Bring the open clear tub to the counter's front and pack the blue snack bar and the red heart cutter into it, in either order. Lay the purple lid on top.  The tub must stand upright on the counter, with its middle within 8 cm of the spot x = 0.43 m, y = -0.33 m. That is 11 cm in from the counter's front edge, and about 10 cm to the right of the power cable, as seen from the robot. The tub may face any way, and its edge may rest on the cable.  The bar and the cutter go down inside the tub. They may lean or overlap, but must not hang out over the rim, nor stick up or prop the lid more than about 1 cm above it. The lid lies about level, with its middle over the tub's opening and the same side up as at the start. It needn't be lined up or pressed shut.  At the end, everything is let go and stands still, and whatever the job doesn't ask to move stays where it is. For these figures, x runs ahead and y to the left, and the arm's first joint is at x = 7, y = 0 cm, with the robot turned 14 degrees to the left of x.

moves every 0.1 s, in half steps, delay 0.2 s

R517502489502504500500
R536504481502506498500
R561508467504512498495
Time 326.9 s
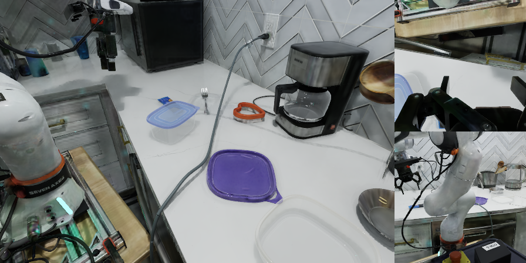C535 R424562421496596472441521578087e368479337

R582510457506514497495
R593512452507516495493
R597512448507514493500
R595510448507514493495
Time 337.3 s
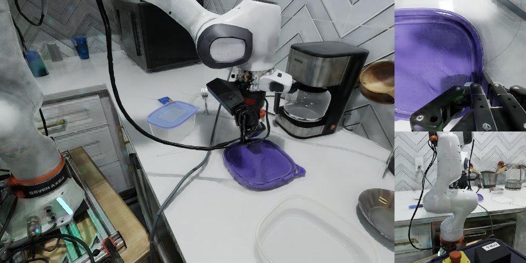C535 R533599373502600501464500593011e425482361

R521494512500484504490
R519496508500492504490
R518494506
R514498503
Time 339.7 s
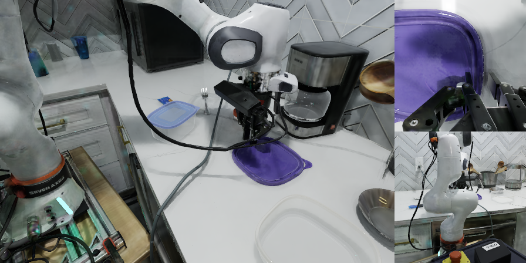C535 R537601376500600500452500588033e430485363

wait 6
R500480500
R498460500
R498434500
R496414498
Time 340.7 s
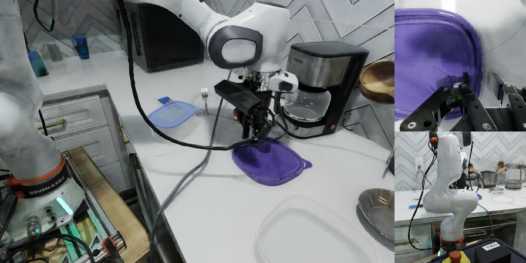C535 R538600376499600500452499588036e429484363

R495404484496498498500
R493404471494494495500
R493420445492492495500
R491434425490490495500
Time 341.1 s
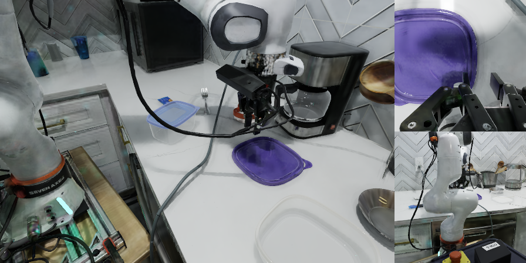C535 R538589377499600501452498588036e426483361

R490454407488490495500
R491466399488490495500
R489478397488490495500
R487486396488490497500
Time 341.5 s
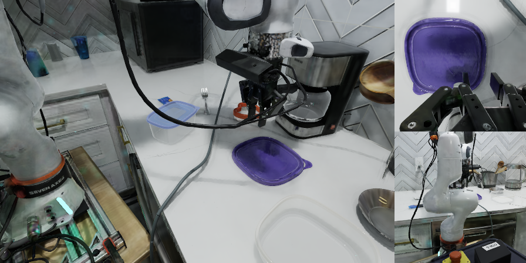C535 R538579368502600500448501586036e422480359

R483492396488490497500
R483494398490490495500
R483494398490490495505
R485494398490490495505
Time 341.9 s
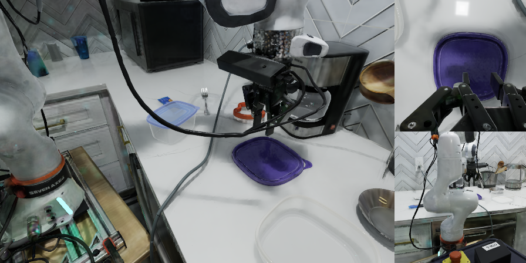C535 R538576354503600497445505584036e420480356

R489494399491490493500
R491496399489490493500
R493498399489488491500
R493500401489488491500
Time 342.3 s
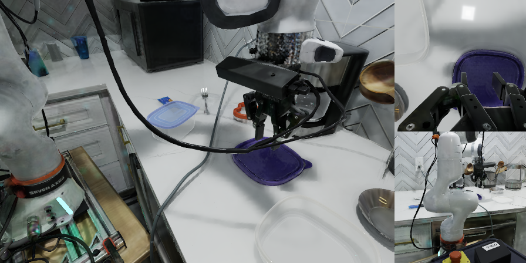C535 R537575339503600495442506581041e419479353

R495506401489486489500
R494508405489488489500
R494508429489490491500
R495512439491492493500
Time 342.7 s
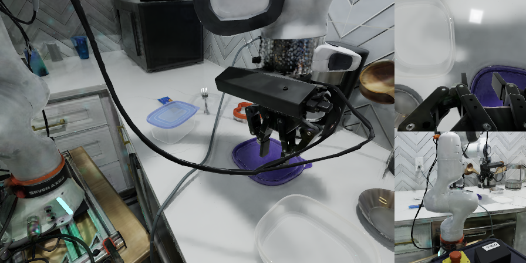C535 R537575325506600492439510578041e418479351

R498516450493494493500
R500518452493494493500
R502520454492496495500
R503518462494496495500
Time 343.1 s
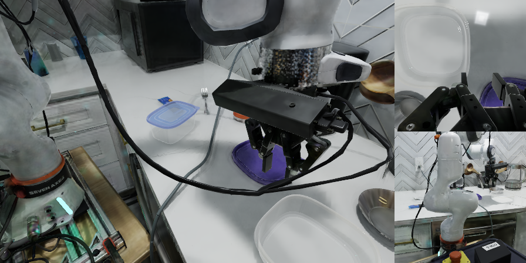C535 R536576317508599491437512576041e418479350

R507522470494498495500
R508524477494498495500
R508526479494498495500
R508526481496498496500
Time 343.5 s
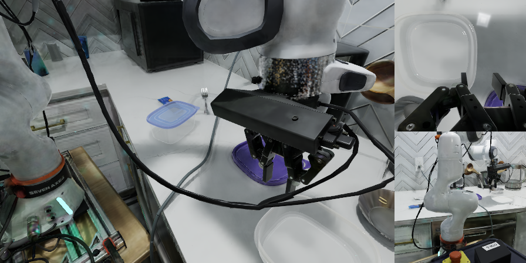C535 R535577313508599490436513576041e419479349

R508526479496498496500
R508524481497498494500
R507518485497498494500
R507514489497498494500
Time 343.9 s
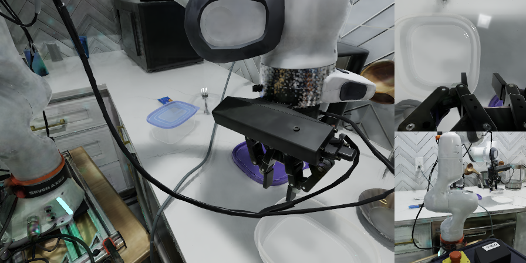C535 R536580311507599489436513575041e420480349

R507510491499498494500
R507508493
R505508492
R503508494
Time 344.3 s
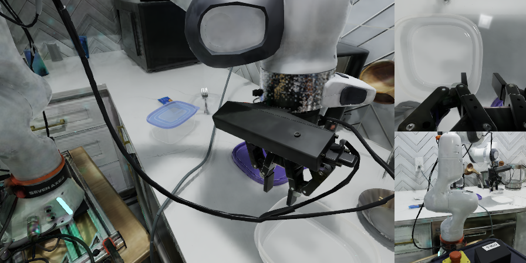C535 R536581310508599489435514575041e421480349

R502506498
hold
R502500504
R501498506
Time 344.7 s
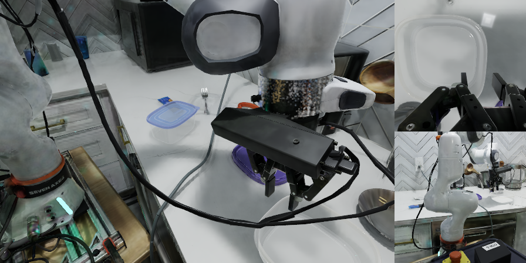C535 R536582309510599488435515575041e421480349

R502498504
R500498504
hold
hold
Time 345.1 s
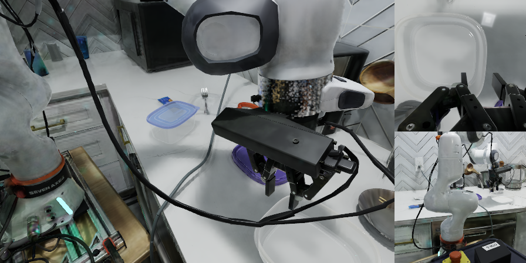C535 R537582309510599488435516575041e421480349

hold
R494514501
R490530503500496500500
R490544503
R492548501
R496544500
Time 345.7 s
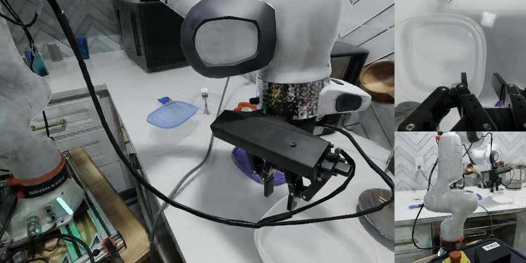C535 R536584310511599489435516574041e421480349

R500532498
R504528498
R506524497
R506524497
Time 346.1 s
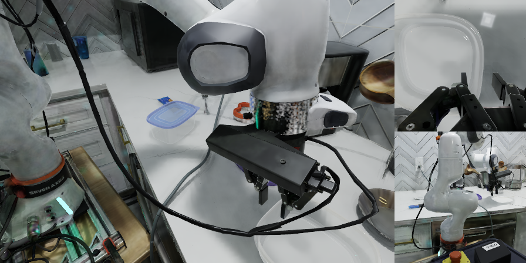C535 R535589310511599489434515574041e422480349

R504522496
R505524494
R505524494
R505520494
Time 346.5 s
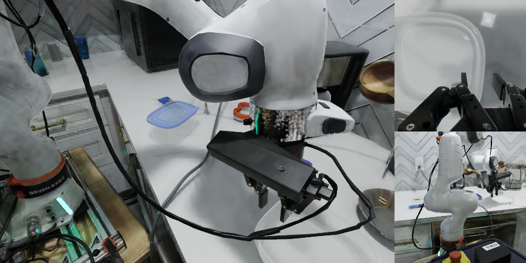C535 R535592310511599489434515574041e423481350

R505516494
R504510496
R502506496
R502506496
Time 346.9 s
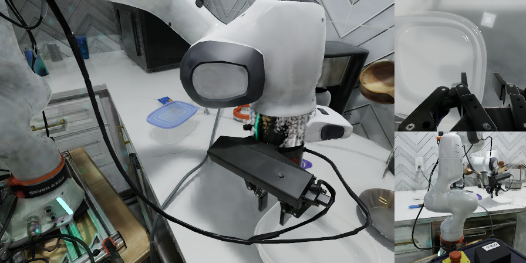C535 R535594310511599489434515574041e424481350

R502506496
R502506496
R502504496
R502502496
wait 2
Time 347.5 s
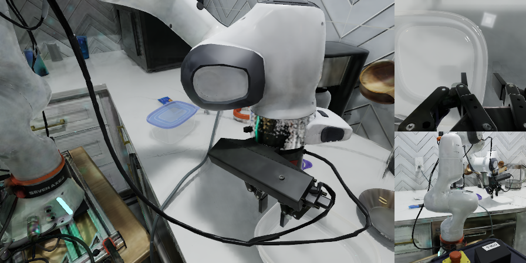C535 R536595309511599489434516573041e425482350

hold
R502498502
R504498502
R502498502
hold
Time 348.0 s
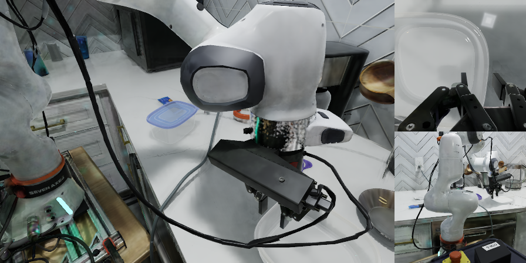C535 R536595309511599489434516573041e425482350

hold
hold
hold
R500500500500500502460
R500500500500500502460
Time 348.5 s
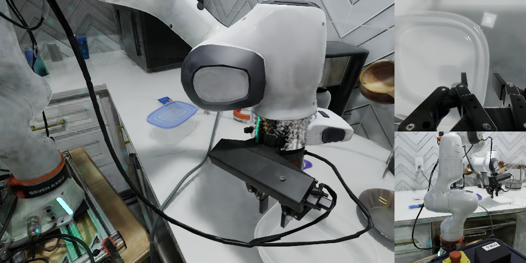C535 R536595309511599489434516573041e425482349

R500500500500500502461
R498500500500500502472
R498500500500500502482
R498500500500500502492
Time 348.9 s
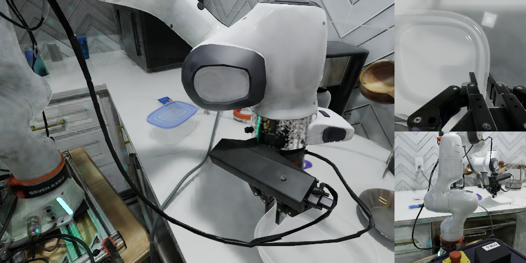C535 R536595309511599489434516573013e425482350

R498500502
R496500502
hold
hold
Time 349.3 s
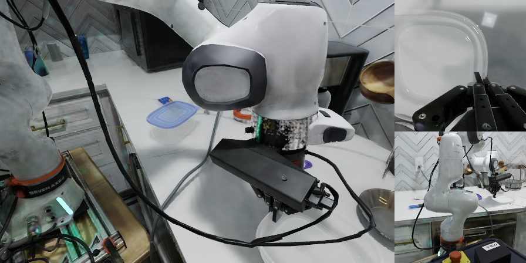C535 R536595309511599489434516573004e425482350

hold
hold
hold
R496482502500502500496
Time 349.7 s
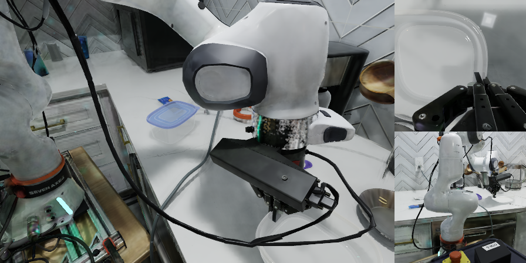C535 R536595309511599489434515573004e425482350

R494460503
R476442516500508500496
R461428527498512498496
R440432541498516498496
R425444554498518496496
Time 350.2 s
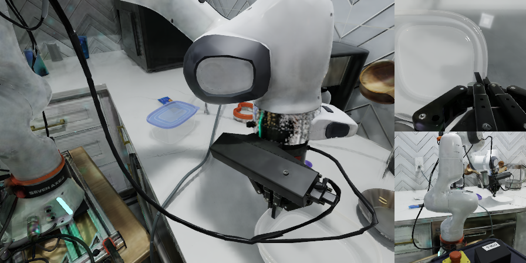C535 R535592310509599489435514574004e423481349

R410464562498518496496
R404480566498516496496
R400490565498516496496
R400496565498516496496
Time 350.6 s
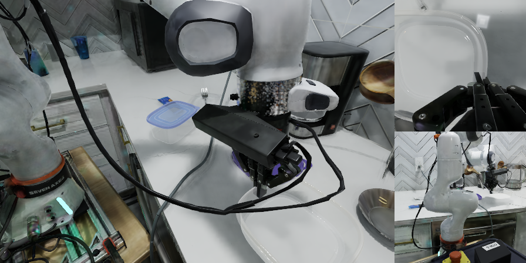C535 R527585316507599488441514580004e414478349

R404504562498516496496
R413508556498516496496
R432506544499512494496
R447514533499508494496
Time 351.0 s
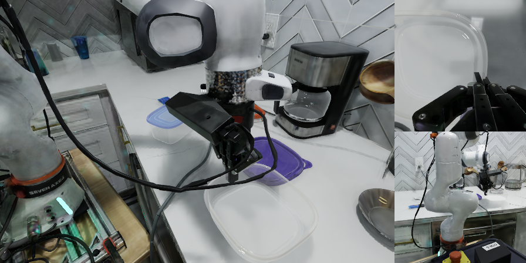C535 R515585325506599488447513584004e402475349

R459518527499504494496
R468522521497502492496
R478518518497500492496
R487518515497500490496
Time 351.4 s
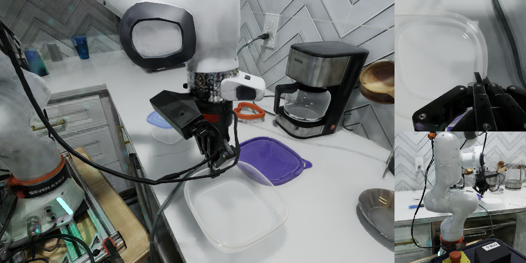C535 R507588330504599488451513586004e396475349

R493516511499500490496
R497516510499500490496
R499514508499500490496
R501516506499500492496
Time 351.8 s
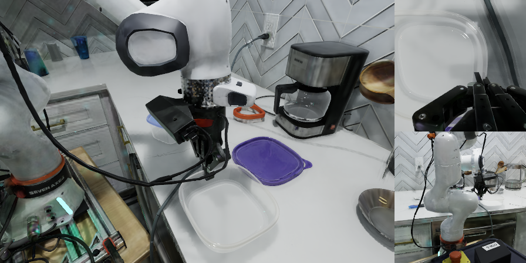C535 R505591331504599487451513586004e395475349

R501518506497500492496
R504514504497500492496
R506510505497500492496
R508506505499500492496
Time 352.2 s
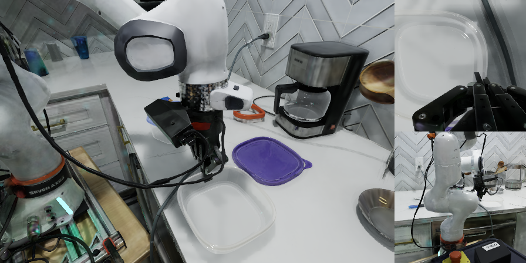C535 R504593332504599487451513586004e395475349

R508506505499500492496
R508506505499500492496
R508506505499500492496
R506504503499500494496
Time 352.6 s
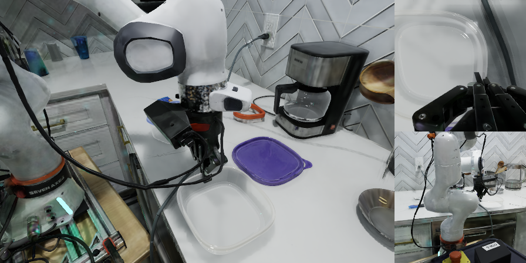C535 R504593332504599487451513586004e395475349

hold
hold
hold
hold
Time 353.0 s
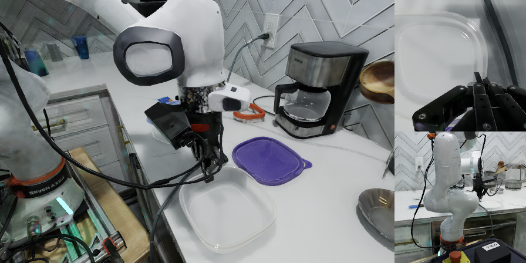C535 R505594332507599487451515586004e395475349

hold
hold
hold
hold
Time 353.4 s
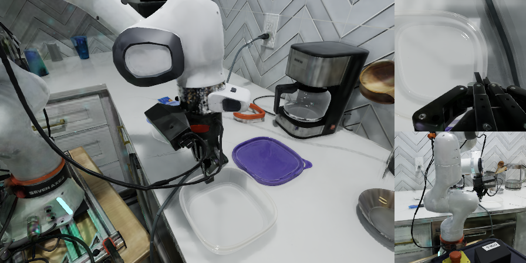C535 R505594332508599487451515586004e395475349

hold
R498498500500500500532
R498500500500500500532
R496500500500500500531
R496502500500500500521
R498502500500500500512
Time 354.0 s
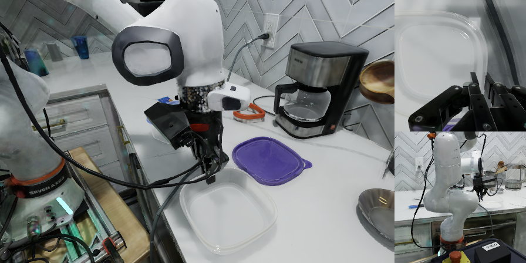C535 R505594332508599487451516586019e395475349

hold
hold
hold
hold
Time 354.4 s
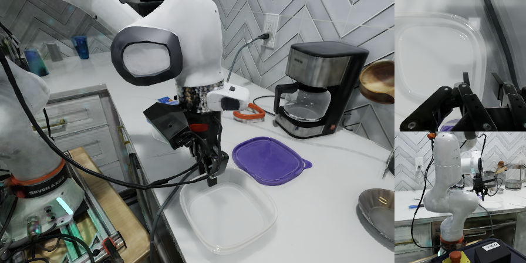C535 R505594332508599487451516586036e394475349

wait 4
R500480502
R497460506
R492436517500510500500
R485418529502522502500
R477418550504530504505
R474426568504536504505
R468444586506540505506
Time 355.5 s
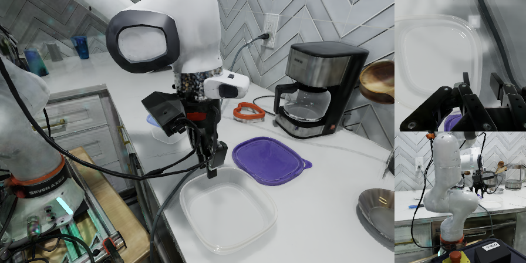C535 R504587334509599487457516589036e389475348

R465460595508544505500
R465474603510544505505
R463484605510542505500
R463490605510540505505
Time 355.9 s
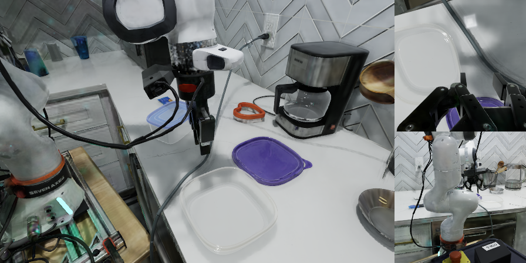C535 R501579344507599486476516596043e383475349

R460494607510538505500
R458498607510536505500
R454498606510536505500
R452498606509536507500
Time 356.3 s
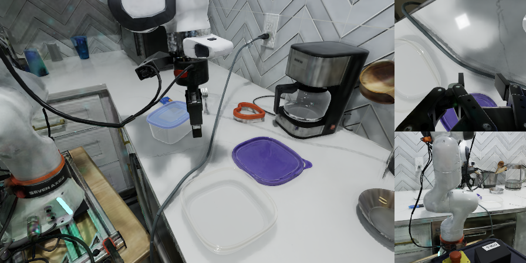C535 R498577358506599487496513599049e381475350

R453498604509536507500
R453498604509536507506
R455498604509536507506
R455498604509536507507
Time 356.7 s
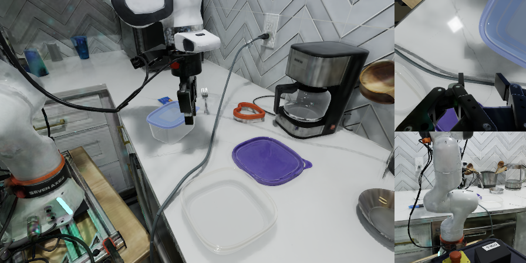C535 R494577372505599489514510599049e379475352

R454498606507536507500
R454496606507536507500
R454494606507536507500
R456494607509536509505
